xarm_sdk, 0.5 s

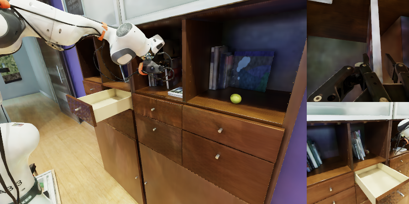R 750 31 112, 79 19 -58, -29 95 -9, 31. Camera 177 -605 252, 55 75 -36, 79 -61 -7
arm.set_servo_cartesian([749.5, 30.9, 112.0, -171.5, 54.0, -156.2])
arm.set_gripper_position(302)

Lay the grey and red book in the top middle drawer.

arm.set_servo_cartesian([749.3, 31.1, 112.5, -171.7, 53.7, -156.4])
arm.set_gripper_position(0)
